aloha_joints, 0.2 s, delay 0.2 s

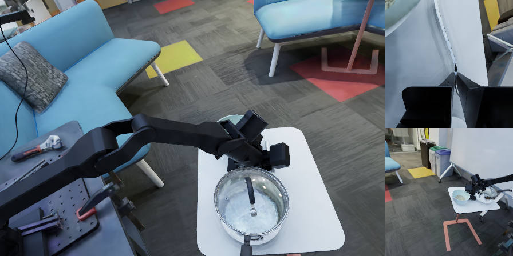R joints -8 172 132 -14 12 -54, 635 -123 25, 54 -28 -79, 50 -65 57, 2. Camera 322 -390 628, 27 66 -70, 84 -52 -18
[-0.136, 2.996, 2.303, -0.251, 0.209, -0.941, 0.02]

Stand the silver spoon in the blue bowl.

[-0.138, 2.971, 2.304, -0.257, 0.216, -0.953, 0.00]
